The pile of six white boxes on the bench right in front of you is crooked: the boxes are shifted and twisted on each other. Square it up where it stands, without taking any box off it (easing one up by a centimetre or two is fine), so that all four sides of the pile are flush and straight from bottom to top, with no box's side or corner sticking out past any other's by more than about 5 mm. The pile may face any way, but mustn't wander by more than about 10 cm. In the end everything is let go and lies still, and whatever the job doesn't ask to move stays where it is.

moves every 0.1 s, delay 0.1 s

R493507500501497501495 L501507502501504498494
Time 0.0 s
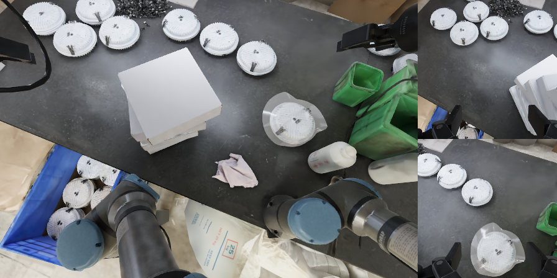C571 R587585333497586551600499506088 L404585318493587549600503508088

R486514500502495502495 L503515503502508497494
R471528500504489503495 L505531508505516494494
R462536499506486504500 L506540511507521492500
R450547497507481506500 L507551518509528488500
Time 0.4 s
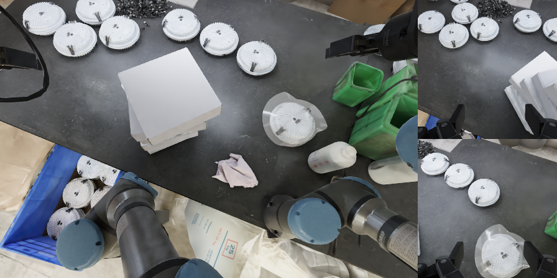C571 R579593333489583554598502517083 L405594321508584554600496492082

R445552495508479507500 L507556521510531487500
R441556492508478507500 L507560525510533486500
R441556491509478507500 L507559525511533487500
R441556489509478507500 L508559526511534487500
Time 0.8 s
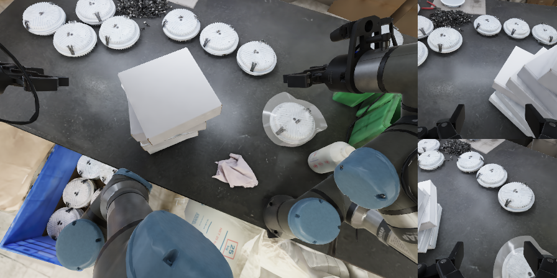C571 R558613330467576556590507543083 L408615329543573553586484452082

R442556488509477507500 L510559526511534487500
R444555486508478507500 L510557525510533487500
R447554486507479506500 L510553524509531488500
R453549487506481506500 L510548520509528489500
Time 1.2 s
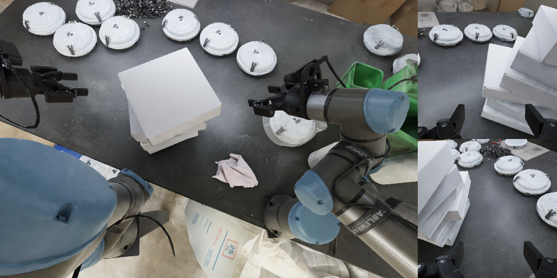C571 R536635325443565551572509569083 L412638339576555535552481417082

R457545488506483505500 L510544517508526490500
R463539488506485505500 L510539514507523491500
R465537488506486504500 L510537512506521491500
R469535489505487504500 L511534510506519492500
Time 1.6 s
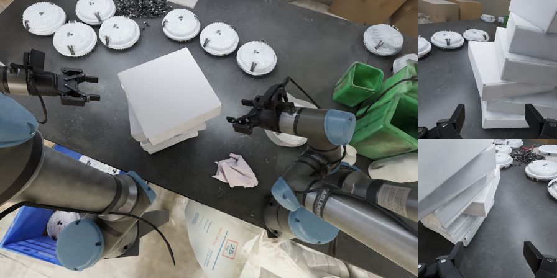C571 R523648321432558544558507581083 L415651343588545517527484405082

R470535489504487503500 L511533508506519492500
R471535488504487503500 L513533507506519493500
R471536488505487504500 L515534505506519492500
R472537488505487504500 L517534502506519492500
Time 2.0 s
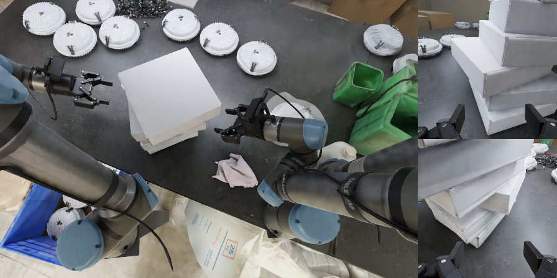C571 R513660317423552536544504590083 L420663346594535498502489401082

R473537488505487504500 L517533500506519492500
R477532489504489503500 L516528498506517494500
R480529490503490503500 L515524497505515494500
R486520493502493502500 L512516497504511496500
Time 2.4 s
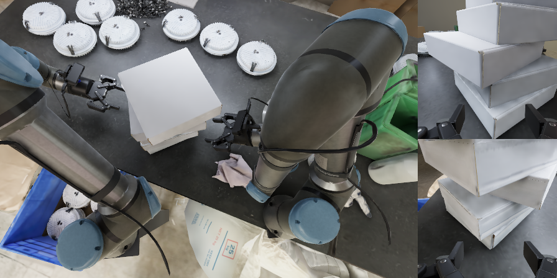C571 R504672313416547527531501595083 L426673345594528480480497402082

R490514495502495502500 L508512497502508497500
R496506498 L504505499501503499500
R498503499 L501502499
hold
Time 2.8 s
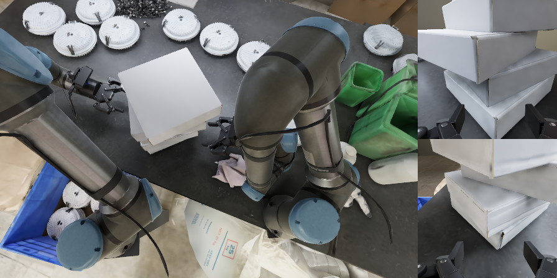C571 R502676312414546524527500596083 L428676344593526474474500404082

hold
hold
R487497504500500500475 L508498497500500500475
R474495507500500500475 L516495494500500500475
R473495507500500500460 L518496494500500500461
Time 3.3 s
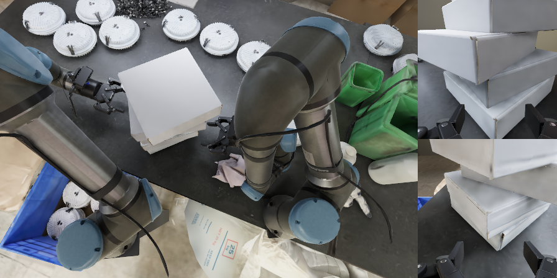C571 R496675314414546524527500596062 L431675343593525474474500404062

R483498504500500500476 L514498496500500500475
R492499502500500500485 L508499499500500500485
R495498501 L505498499500500500494
R497497501 L503497499
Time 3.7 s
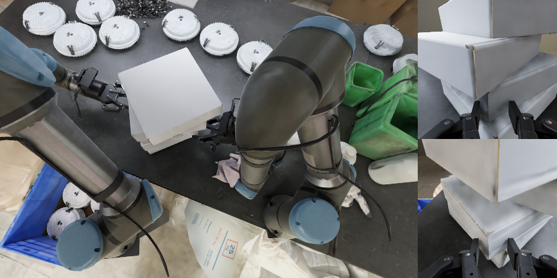C571 R493675314414546524527500596043 L433675342593526475474500403042

R497496501 L503497499
R497493501 L503495499
R498490501 L503492499
R498491501 L503493499
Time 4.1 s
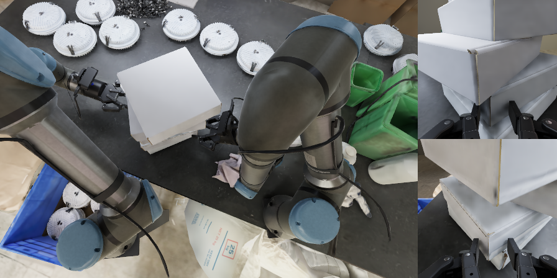C571 R493673315414546524527500596043 L434674342593526475474500403042

R498495500 L503496499
R498498500 L503499499
R498498501 L503499499
R499497501 L503499499
R499497501 L503499499
R499497500 L503499499
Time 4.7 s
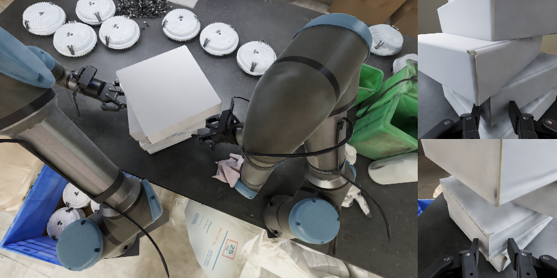C571 R493673315414546523527501596043 L434673342593526475474500403043

R499498500 L503499499
R499498500 L503499499
R498497504 L500499498
R498497507 L498498498
R497497512 L494498497
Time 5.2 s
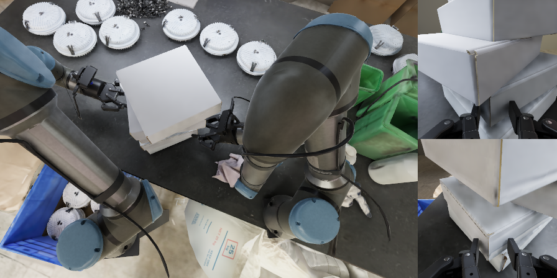C571 R493673315414546523526501596043 L433673342593526475474500403043

R496496515 L493498496
R496496515 L493498496
R496496513 L495498496
R498498507 L498500497
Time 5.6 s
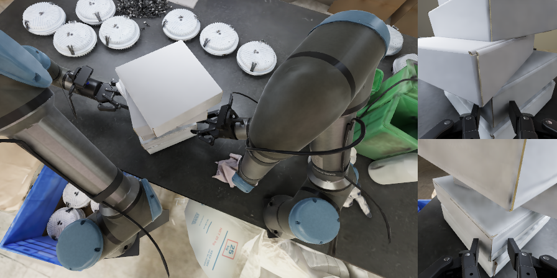C571 R492672320414546523527501596043 L430672342593526475474500403043

R499500504 L499503498
R500501501501500501518 L501504499500501500518
R501502501501500500518 L500503499500501500518
R506500499501500500535 L493502502500500500536
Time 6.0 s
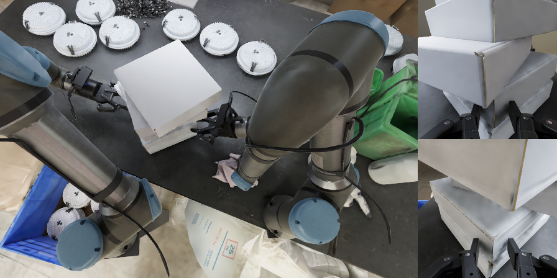C571 R492673320414545524526500596056 L430673341593526474473500404054

R513501497500500500523 L486501504500500500524
R520497495500500501517 L477498507500500500517
R523495494500500501506 L475495507500500500508
R518480496501500504500 L482474505
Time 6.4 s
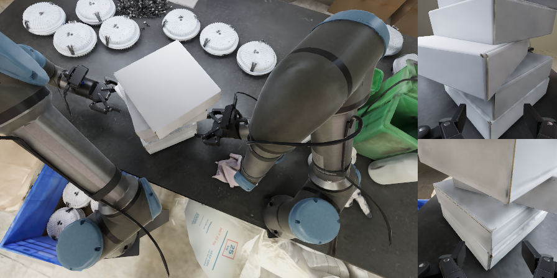C571 R498672319414545524526500596079 L423672343593526474473500404078

R511467499502500508500 L493454501
R507454501503500511500 L503435499
R508452501503501511500 L506432498
R508455501503501510500 L514455496
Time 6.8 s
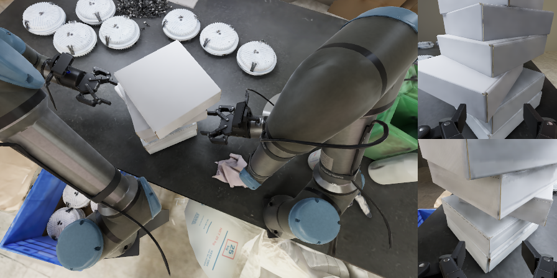C571 R501656319409533525527500596079 L423650343593526475474500403078

R508461501503500510500 L520480494
R505478500502500506500 L516499496
R502490500 L507499499
hold
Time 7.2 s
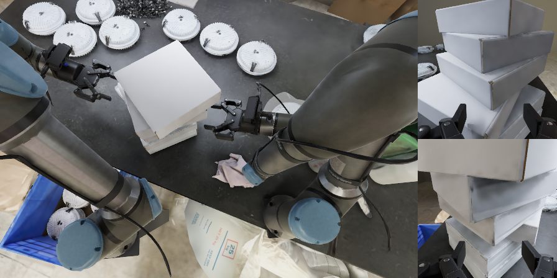C571 R503649319407526526527500596079 L428648342593526475474500403078

hold
hold
R492499503500500500479 L510500498500500500479
R484500507500500500479 L519500495500500500479
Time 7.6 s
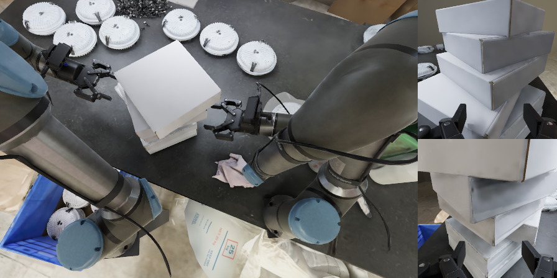C571 R503649319407526526527500596079 L428648342593526475474500403078

R482500507499500500464 L521500494500500500464
R486500505499500500479 L514500496500500500478
R492500502500500500485 L508499498500500500485
R495499502 L505499498
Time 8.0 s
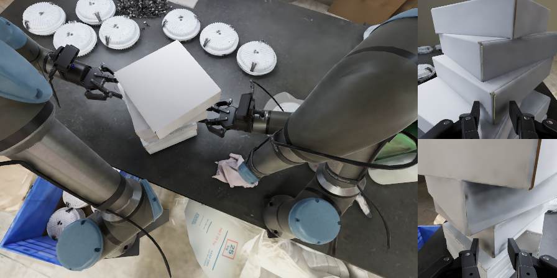C571 R497648321407526526527500596042 L434648340593526475474500403042

R498498501 L503498499
R498497501 L502498499
R498495501 L502495499
R498493501 L502493499
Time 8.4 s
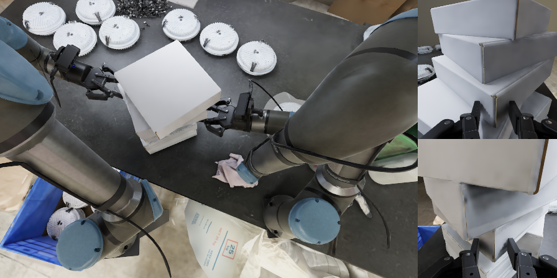C571 R497648321407526526527500596043 L434647340593526475474500403042

R497494503 L501493500
R497496505 L500496500
R496498511 L498498502
R496498516 L496499503
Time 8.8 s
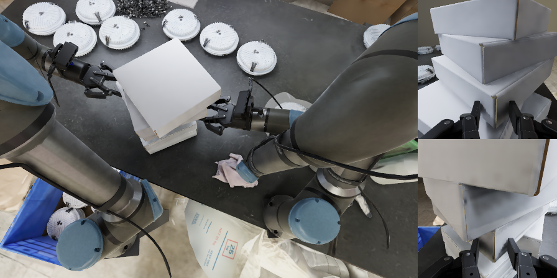C571 R496646323407526526527500596043 L434645341593527475474501403043

R495497522 L494499505
R495498524 L493499505
R494498526 L492499506
R493499527 L492499506
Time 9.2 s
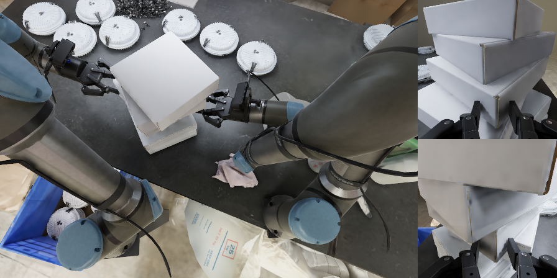C571 R494646332407526526527500596043 L430645344593527475474501403043

R493499527 L492499506
R493499526 L493499505
R493499523 L494499505
R494499520 L495499504
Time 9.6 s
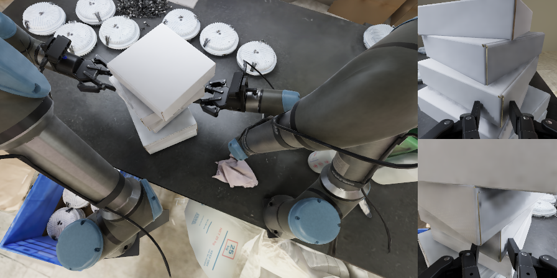C571 R492645340407526526527500596043 L427645347593527475474500403043

R495499515 L497499503
R496498511 L498499501
R498500505 L499501500
R500503502 L500503499
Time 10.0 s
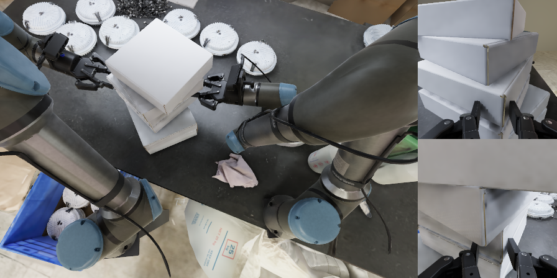C571 R491645344407526526527500596043 L426644347593526475474500403043

R500504500500500500518 L501503499499501499518
R500503500500500500518 L501503499499501499518
R506502499500500500536 L495502501500500500536
R512502497500500500523 L488502503500500500524
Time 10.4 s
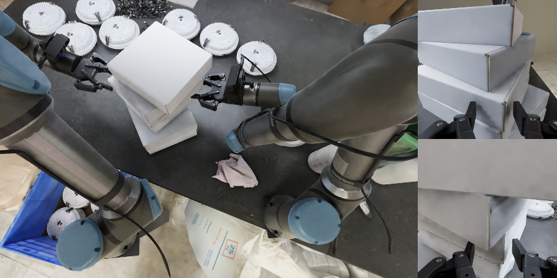C571 R492646344407526526527500596061 L426645347593525474473500404061

R520503495500500499517 L480503505500500500517
R522503494499500499506 L477504506500500500508
R515519497498500494500 L485522504
R507535499497500489500 L494538501
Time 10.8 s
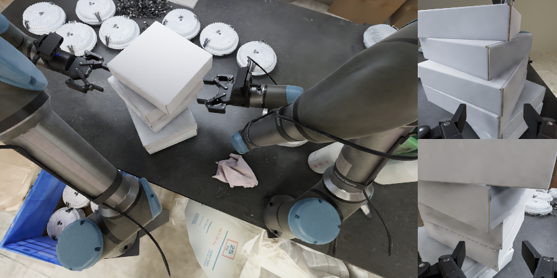C571 R499648342407528525527501596079 L419647349593526475474500404078

R501542501497500485500 L501545499
R500537500496500486500 L501539499
R500521500497500492500 L501523499
R500509499499500497500 L501510499
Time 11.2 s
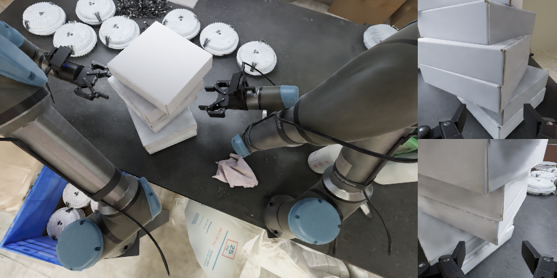C571 R499661342413544524527500596079 L419661349593526475474500404078

hold
hold
hold
hold
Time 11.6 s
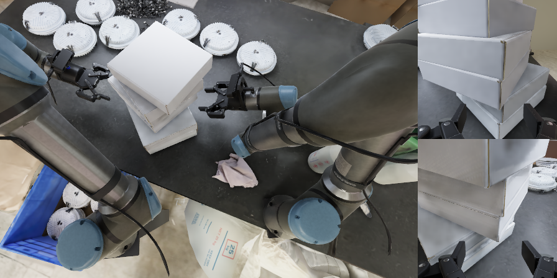C571 R499661342413544524527500596079 L419661349593526475474500404078

R490501503500500499479 L509501498500500499479
R481501505500500499479 L518501496500500499479
R479500506500500500464 L520500496500500500464
R486500504500500500479 L514499497500500500479
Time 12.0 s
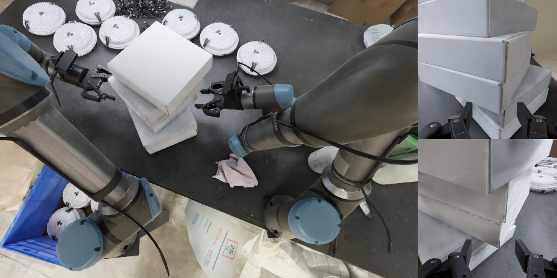C571 R494662343414544524527500596058 L424662348593525475474500404057

R492499502500500500485 L507499498500500500485
R495498501 L505499499
R497497501 L503497499
R498496501 L502497500
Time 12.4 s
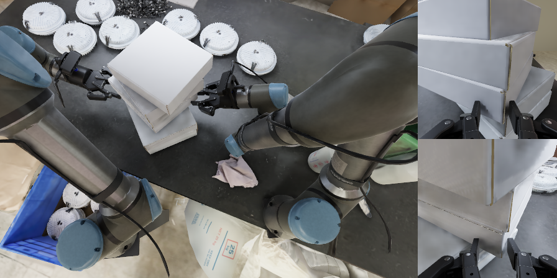C571 R492662343414545524527500596043 L426661348593525475474500403042

R498493501 L502494499
R498490501 L502492499
R498491498 L502493499
R498494495 L502496498
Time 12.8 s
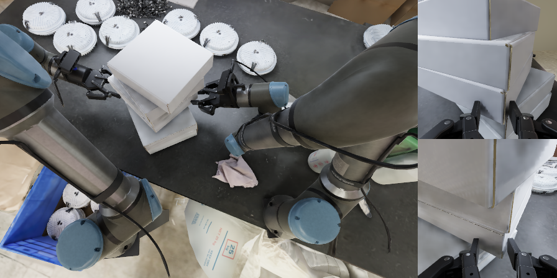C571 R492660344414545524527500596043 L426659348593526475474500403042

R498496488 L503498497
R498496484 L504498496
R498496478 L505498495
R498496475 L505498494
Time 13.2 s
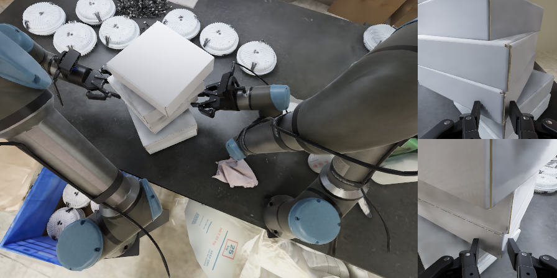C571 R492660339414545524527500596043 L427659346593526475474500404043

R498495472 L506498493
R498495472 L506498493
R498496473 L506498493
R497496473 L506498493
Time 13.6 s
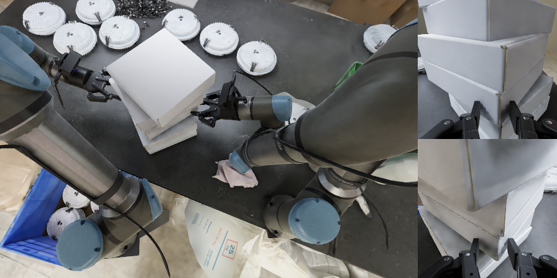C571 R492659329414545524527500596043 L429659344593526475474500404043

R497496477 L506499494
R497495479 L506499494
R497496486 L505499496
R497496489 L504498497
